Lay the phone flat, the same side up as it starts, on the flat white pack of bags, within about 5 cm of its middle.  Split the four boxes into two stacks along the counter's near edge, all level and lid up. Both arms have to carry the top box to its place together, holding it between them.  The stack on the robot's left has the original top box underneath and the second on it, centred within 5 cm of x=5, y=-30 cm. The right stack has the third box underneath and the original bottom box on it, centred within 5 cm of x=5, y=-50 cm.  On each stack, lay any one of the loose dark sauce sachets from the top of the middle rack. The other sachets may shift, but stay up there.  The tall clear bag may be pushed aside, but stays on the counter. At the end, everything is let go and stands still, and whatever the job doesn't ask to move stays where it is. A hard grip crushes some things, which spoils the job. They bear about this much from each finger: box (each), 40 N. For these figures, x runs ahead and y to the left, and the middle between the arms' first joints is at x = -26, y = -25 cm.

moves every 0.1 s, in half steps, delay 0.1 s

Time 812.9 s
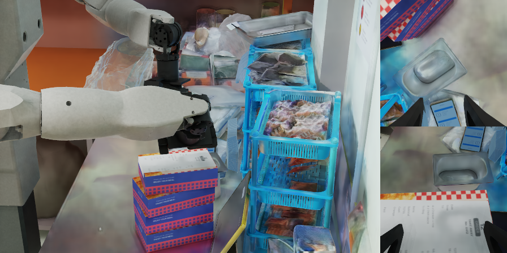C526 R495674570484570569597500522090e399623509 L484675611500598481408508538043e428629714

R509500437502496500500 L508510425500500496500
R512498441 L509510431
R507498463 L506504451500500498500
R502502474502498500500 L503506462502502498500
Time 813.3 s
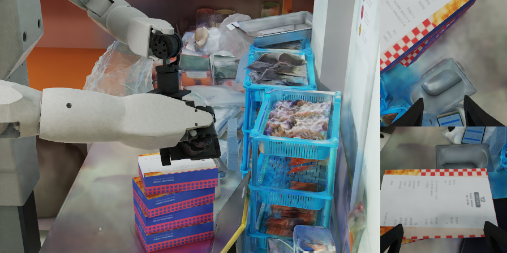C526 R496674560483570569597500523090e400620506 L485677598502598481408509538043e431631704

R502502476e509478485 L503508466
R504504474e511476483 L508508469
R508496471500498500500 L504504470
R512490475 L502502476e494510474
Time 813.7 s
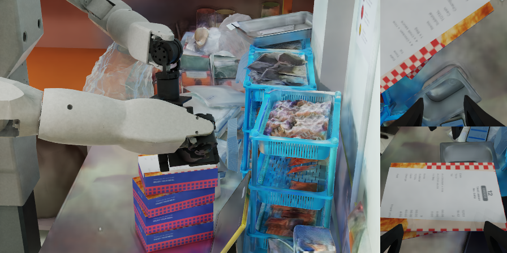C526 R496675557482569570597500525090e401617504 L486678594503598482408509539043e432631698

R505500486 L503506484e491510481
R501508492e507486489 L499512488
R499512492e507484489 L497516492
R505508486 L497518492
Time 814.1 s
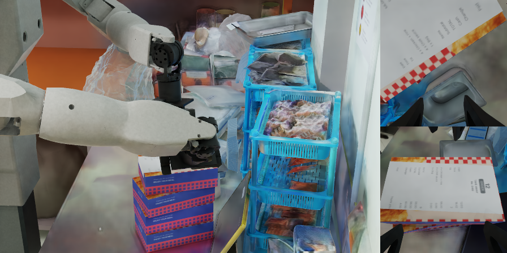C526 R495678556480568570596502526090e402616503 L488680592504598483408511538043e432632695

R511500483 L497512490
R505500490 L497506492
R502500496 L498502494
hold
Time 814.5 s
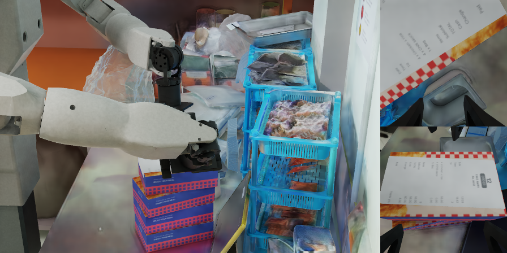C526 R496678554481568571597501526090e402615503 L487681591504598483408510538043e431633694

hold
hold
R502498496
R502498498
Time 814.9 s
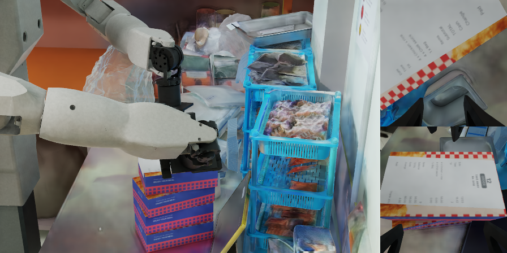C526 R497677554481568570597500526090e402615503 L487681590504598482408511538043e431633693

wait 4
R500516500 L498520496500500498492
R500530500 L493538492500502498492
R498546502 L489554493502502502485
R495556514 L491558493502502502485
R496542520 L501538488500500500485e480518473
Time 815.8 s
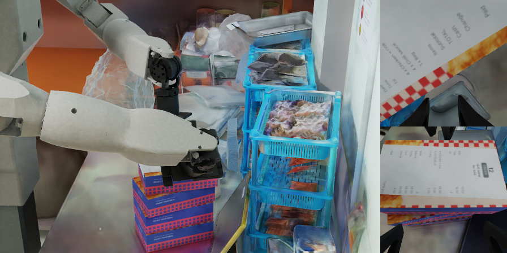C526 R498684553482569570597499525090e403617505 L486690589504598483409511539022e428635691

R492528525 L503520484500500502486e484514473
R490510527e496498494 L500504474498500502488
R488498531e493494488 L498494468498500500492
R484486533 L497486462
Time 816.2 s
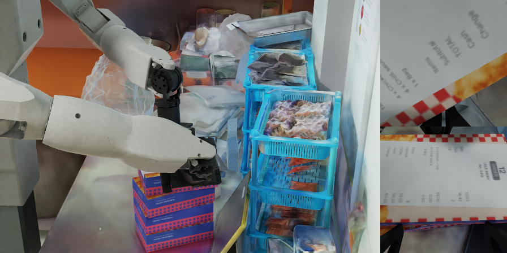C526 R496688556482569570597500525090e403618506 L487694587504599483409510539000e426637687

R487482537 L497484458
R489484543506500500500 L499484464
R491480545510500499500 L500478470
R494476549512498501500 L500472474e497502482
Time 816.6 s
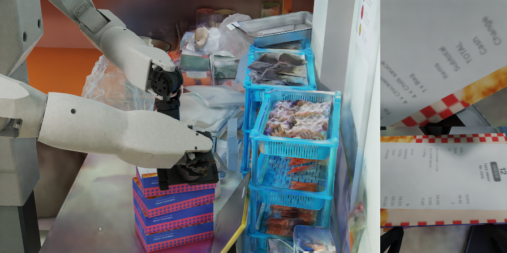C526 R495687555483573567597501523090e401616503 L486694585503599485408509538000e427637684

R496462550512496501500 L500458474e501500484
R496450548510496501500 L498446470494502498500
R495458546512498499500 L500454468494502496500
R500470548512498499500 L506466469494502494500
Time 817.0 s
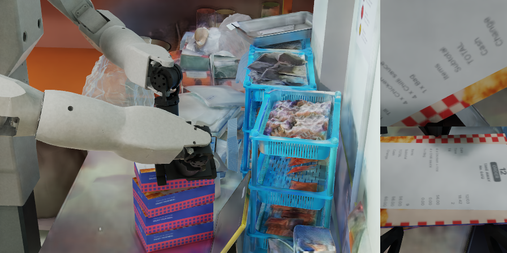C526 R494683554483573566597502523090e400615502 L486689585502599487408507538000e427637684

R498484550512496499500 L504476474494502494500
R496486552512496501500 L500482474494502496500
R494486553512496501500 L502482474494502496500
R496486552512496501500 L502480474492502497500
R496486552512496501500 L502480474492502497500
R496486552512496501500 L500482474494504496500
R496486552512496499500 L500482474494504496500
R496486552512496499500 L502480474494502496500
R481486564512500499500 L489480487494506496500
R465486573512504499500 L478482496494510496500
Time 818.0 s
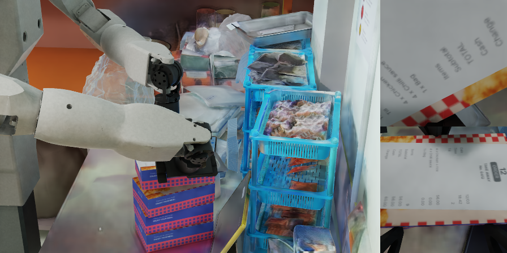C526 R494682555484573566598501522090e398614500 L486689585503599487408508539000e427637685

R446486584514508501500 L461484509492516499500
R433490589514510503500 L449486514492518499500
R427488592514512501500 L443486516494518498500
R427484592514512501500 L443488514494518500500
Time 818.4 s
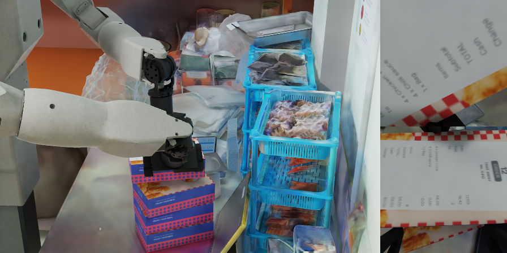C526 R485683562491574567599501513090e390614495 L479688593503599486412509547000e425637694

R429480590514512501500 L443488514492518501500
R431478591516510501500 L443486514492518501500
R431476593516510501500 L439490515492518501500
R429476592516512501500 L437492515494520500500
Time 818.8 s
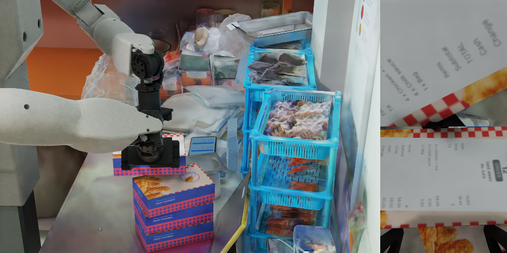C526 R473683570498574567600501502090e379612491 L471688601502599486418509556000e421638705

R429472592516512499500 L435492515492520501500
R429472592516510499500 L435490515492520503500
R433472591516510499500e452512502 L435494513492518503500e490490549
R433474589516510499500e450516506 L433498513492518503500e492488547
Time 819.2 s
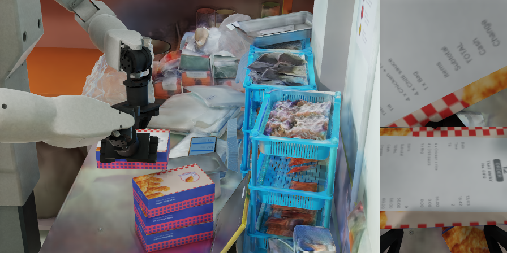C526 R461684578505574567600501491090e369611488 L462688609501599486424509564000e417637715

R436490587516510499500 L439512511492518503500
R442502585516510499500 L440526509492518503500
R452518576516506499500 L446544498492514503500
R459526573516504499500 L448552498492512505500
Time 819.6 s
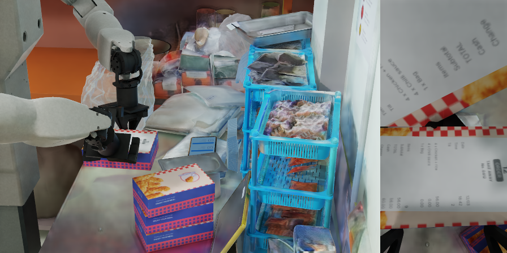C526 R450691585511574566598500483090e361614489 L455694615499599487431509571000e414635723

R467528571516504497500 L455556493492510503500
R471526570516506497500 L457554493492510503500
R469528571516506497500 L457556493494510502500
R471528570516504497500 L455556493492510505500
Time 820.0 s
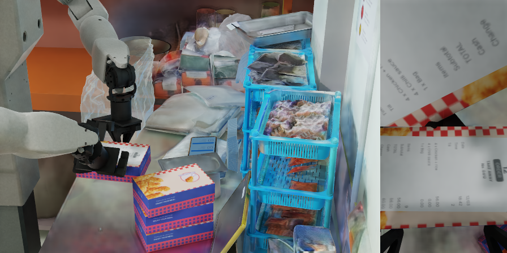C526 R444703589515574565597500477090e357619493 L450706619499599487434509575000e409637725

R471528570516504497500 L455556493492512505500
R473526570516504495500 L455556493492510503500
R475524568516504495500 L459554493492510503500e466516497
R479520566516504497500 L459548489492510505500e467518492
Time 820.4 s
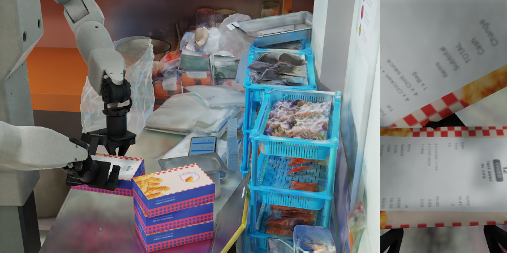C526 R438715593518574565596500473090e353624497 L446719623498599487439509579000e405638727

R486506559516502497500e482532533 L463534485494506504500
R494502553514502497500e486528531 L472524476492504503500
R499500546514502495500 L480518469490504501500
R501498544514500495500 L477516468490506503500
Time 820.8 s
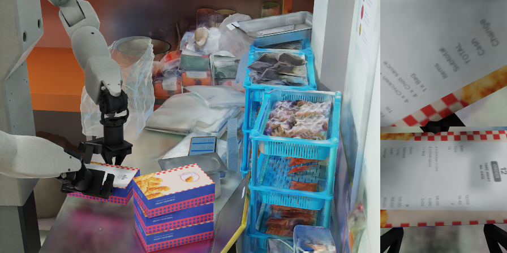C526 R435721596520573565596500471090e350627501 L443727626498599487440509580000e401639727

R501494544512500495500 L475512468492506503500
R503488542512500495500 L477508468492504503500
R505486542512500495500 L479506465490504503500
R505488542512500497500 L479506465490504503500
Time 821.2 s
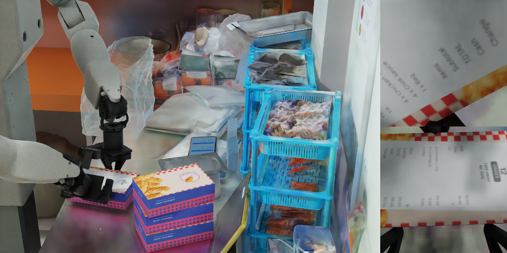C526 R434725596520573565596500470090e350629503 L443730627497599488441508580000e401640726

R507488542512498497500 L479506465490502503500
R507488542512498495500 L479506465492502503500
R509480539512498495500 L481500465492504503500
R511474539512500495500 L483492463490504503500
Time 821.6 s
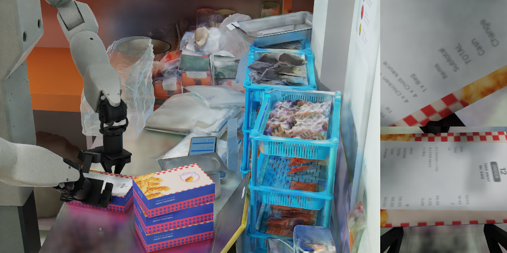C526 R434727597520573566596500471090e350630504 L442733627497599488441508580000e400641725

R511474539512500495500 L483492463490504503500
R511474539512500495500 L483492463490502503500
R509474539512500495500 L483492463490502503500
R511474539512500495500 L483492463490502503500
R509474539512500495500 L483492465490502503500
R509474539512500495500 L483492463490502503500
R508480529512500495500 L488492473490502503500
R505488520512500495500 L495496482490502503500
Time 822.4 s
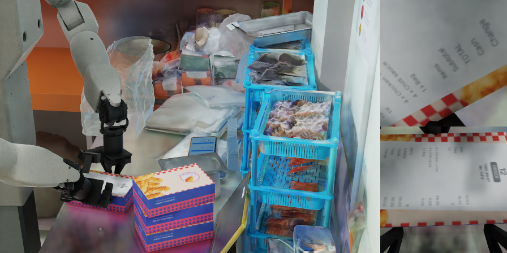C526 R434727597520572566596500471090e350630504 L442733627497599488441508580000e400641725

R501494510510500497500 L501498490492502501500
R498500500508500497500 L506498500494502500500
R495496490506500500500 L509494509
R493492483 L511490519
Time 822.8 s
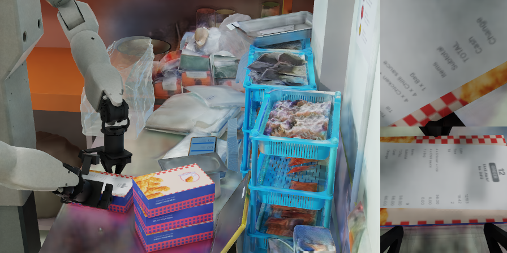C526 R434727596521569569596500471090e350629503 L442733627495599484442510581000e400640727

R495458486 L509456517
R495428488 L507426514
R507408485500496500500 L520406500500496498500
R518406475500494500500 L537402491500494498500
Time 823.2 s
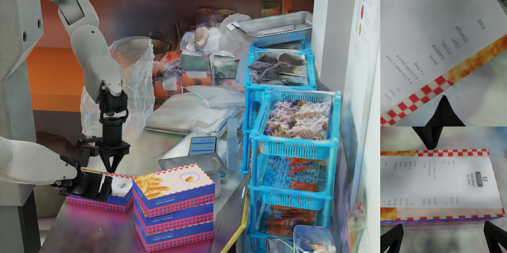C526 R435715594521568571596500471090e350624498 L442722628494598483442510581000e401638730

R537416463498492500500 L545408479500492498500e517496493
R555422456498490500500 L550416466500490498500e520504478
R563428457500490498500 L545430460498488498500
R557436460498490498500e527480484 L531440460498492500500
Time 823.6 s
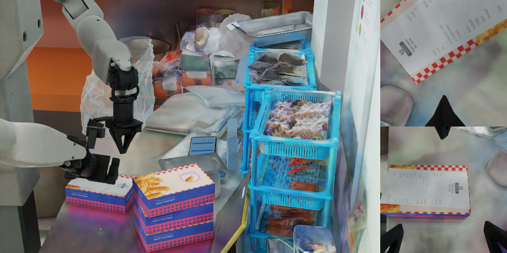C526 R444699586517568572597500477090e354617491 L452705623497599483437511577000e406637729

R550450466498488500500e525488490 L533446463500490500500
R546460470500488500500 L538454467500488500500
R548470472500486500500 L541460463498484498500
R560472465500484498500 L537468461500482498500
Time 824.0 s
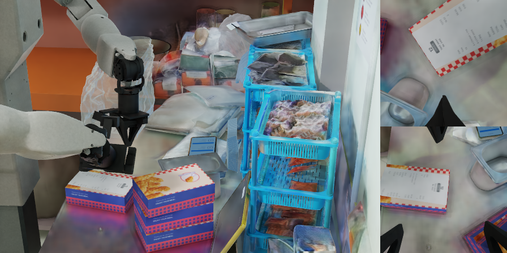C526 R453691579509568572599501487090e361614490 L458696616498598482431511571000e410638722

R566478467500482498500 L533480461500482500500
R570484469500482498500 L533486459500480500500
R568492473500480498500 L531492462500478500500
R566498473502478498500 L533496461500476500500
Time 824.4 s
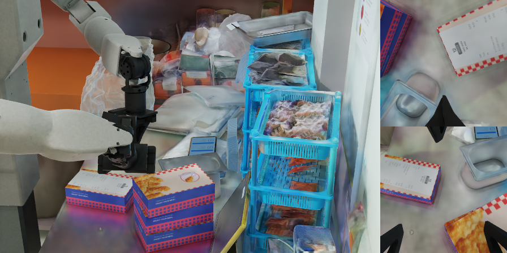C526 R465688571499569573600500501090e371616492 L463694609499598482421511561000e413639714

R570498473502478498500 L533496459500476500500
R572498472500478500500 L531498458500476500500
R572496474500478500500 L531498458500478500500
R572496476502478498500 L531498460500476500500
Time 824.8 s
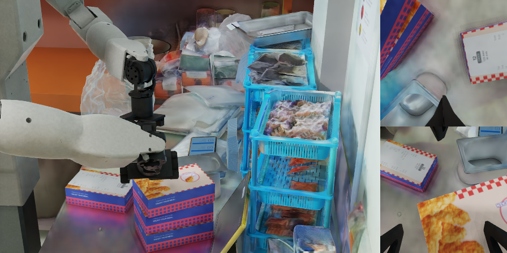C526 R477689564486568572598501517090e384619498 L469694601502598483412510547000e415641705

R570496477502478498500 L533498459500476500500
R562498477500480498500 L529496462498478500500
R545496489500486498500 L520496472500486498500e491512459
R538496493500490500500 L517496481500488498500e487512463
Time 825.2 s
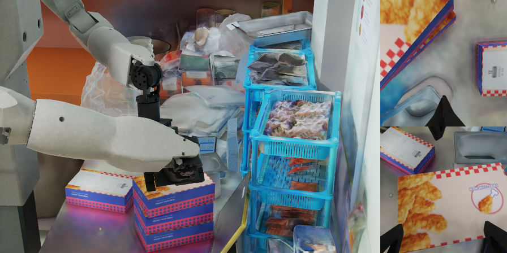C526 R489688559478569569595500530090e398620505 L476694594506598483407512534000e415643696

R529500492500488500500 L511502481500488502500
R527504490500490500500 L503506482500490504500
R524500496500492500500 L507502483500492502500
R518498499500494500500e531484506 L507498489500494500500e484510475
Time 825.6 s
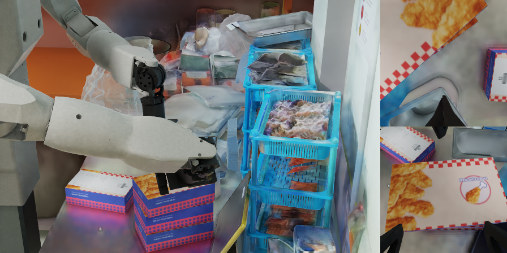C526 R494689556473569568593500537090e405619509 L478694591507598484404511527000e414644691

R512500499500494500500e528480500 L508498493500494500500e480512475
R516496495500494500500 L501500490
R523492488 L495504490500496504500
R520496495500496500500 L501502490500494502500
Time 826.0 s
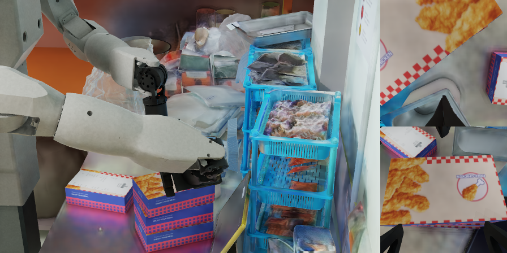C526 R496689554471569566592500540090e410617510 L480694590508598484404512524000e412645686

R512500503502494500500 L505500492500494500500e484508475
R506500506e518486503 L504498496e485508481
R500500506e512486495 L496500496
R504496500 L492502497
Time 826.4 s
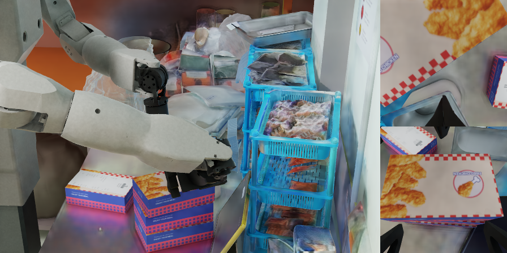C526 R497690556468568566590501543090e413616511 L480694588509598484403512521000e410646684

R506494494
hold
hold
hold
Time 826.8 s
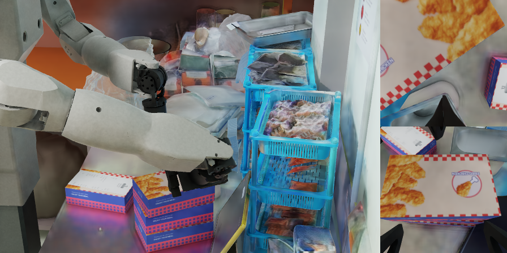C526 R498689555469568566590500543090e413615511 L480694588508598484403512521000e410647683

R498524498 L502522498
R496544496 L504544494
R494558500 L503556492
R493560515 L497556488e467514462
R492544521e511506519 L501538484e471512460
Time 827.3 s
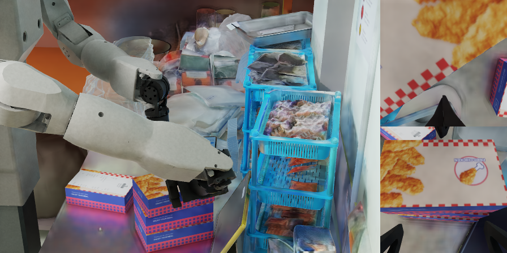C526 R498698553470569566591499542090e414617514 L481703588507599484403511522000e408647680

R490526523e506500506 L498524478
R492502523 L498506470
R498484522 L507492465
R488482529 L511484461
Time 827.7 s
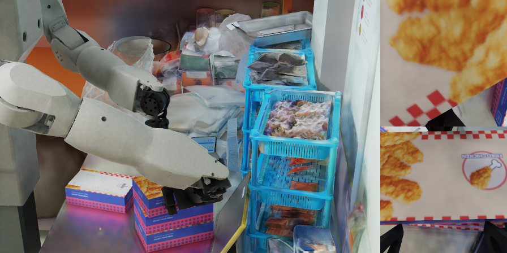C526 R495701556469570565590501543090e414618515 L481708586506599486403509521000e406648674

R485482537 L513480457
R483488541506498502500 L511478461e499496464
R486486547508496501500e499494492 L510474467496502496500e496498474
R488482549510496501500e502492494 L506470467494502494500
